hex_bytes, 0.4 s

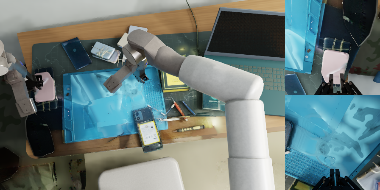R -15 934 366, 0 100 1, -64 -1 77, 3. L -390 865 301, 0 100 0, -93 0 -37, 14. Camera 969, 0 95 30, 100 0 0

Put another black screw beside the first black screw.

5ED7F08BD8007FF801FC1800800800800800800CB6
